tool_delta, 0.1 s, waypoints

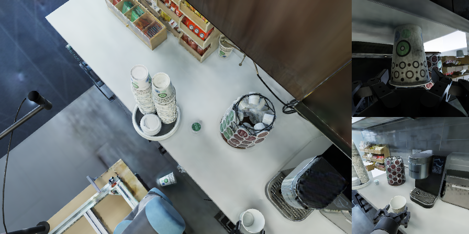R 285 1144 -113, 30 31 90, -94 -3 33, 85. Camera 1240, -1 96 28, 100 1 0

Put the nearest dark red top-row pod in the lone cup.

R477500491501509499501
